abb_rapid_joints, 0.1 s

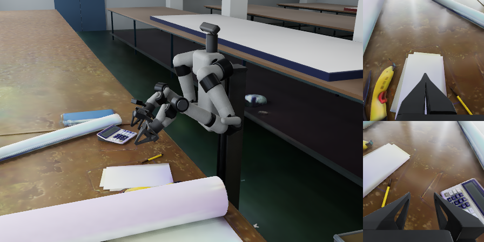R joints 18 3 -42 -142 -13 80 6, 453 47 122, 68 33 -65, 44 -90 1, 53. L joints 13 38 33 -138 41 71 -11, 515 341 160, 77 -10 -63, -13 -99 -1, 0. Torso joints 685. Base. Camera 849 1863 823, -31 -89 -34, -94 33 0
T_ROB_R: MoveAbsJ [17.5,2.7,-42.3,-142.4,-13.5,80.3,5.5], vmax, fine, tool0;
T_ROB_R: g_MoveTo 53.3;
T_ROB_L: MoveAbsJ [13.5,38.1,32.5,-138.4,40.9,71.1,-10.9], vmax, fine, tool0;
T_ROB_L: g_MoveTo 0.0;
Set_torso [685.4];
Set_base [0.0,0.0,0.0];

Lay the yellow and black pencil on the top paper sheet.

T_ROB_R: MoveAbsJ [18.0,1.9,-45.4,-139.1,-13.5,78.5,6.6], vmax, fine, tool0;
T_ROB_R: g_MoveTo 43.5;
T_ROB_L: MoveAbsJ [11.5,39.8,33.5,-135.8,41.3,71.1,-12.9], vmax, fine, tool0;
Set_base [-0.1,0.0,0.0];
